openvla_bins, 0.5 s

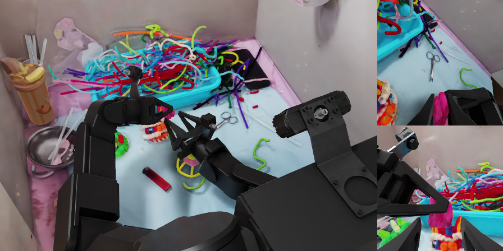R -34 -16 1058, -64 -69 34, 72 -40 57, 45. L -54 -42 1060, 80 -7 59, 60 5 -80, 14. Camera 929, 0 -63 -77

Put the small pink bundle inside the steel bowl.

177 120 117 117 164 152 118 96 130 133 143 86 114 18
